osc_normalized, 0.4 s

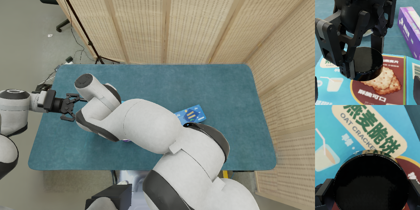R 503 249 87, -2 2 -100, -63 -78 0, 62. L 499 362 149, 0 -91 -42, -100 -1 1, 85. Camera 239 -21 859, 37 0 -93, 0 -100 0

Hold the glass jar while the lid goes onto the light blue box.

[0.001, 0.001, -0.044, -0.006, -0.004, 0.004, 0.47, 0.001, 0.002, -0.002, 0.000, 0.000, 0.000, -0.99]
